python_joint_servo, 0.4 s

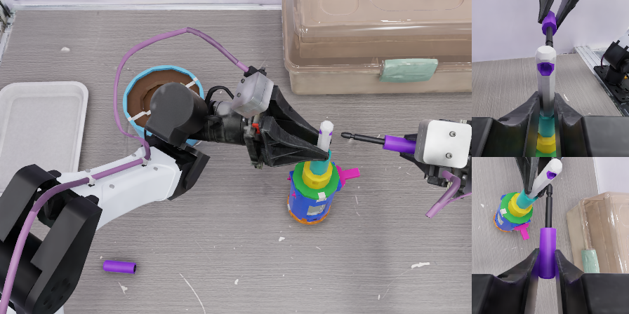R joints 4 65 73 -53 -48 -71, 278 -181 294, 41 78 -47, 86 -15 49, 18. L joints -32 113 66 69 68 -21, 305 -77 241, -20 -97 15, -98 20 2, 16. Camera 0 8 856, 42 4 -90, 2 -100 -4
right.servo_j([0.073, 1.142, 1.282, -0.933, -0.843, -1.244])
right.gripper.move(0.018)
left.servo_j([-0.558, 1.978, 1.148, 1.204, 1.188, -0.367])
left.gripper.move(0.016)

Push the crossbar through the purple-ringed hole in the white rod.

right.servo_j([0.135, 1.138, 1.290, -0.898, -0.753, -1.162])
right.gripper.move(0.005)
left.gripper.move(0.000)
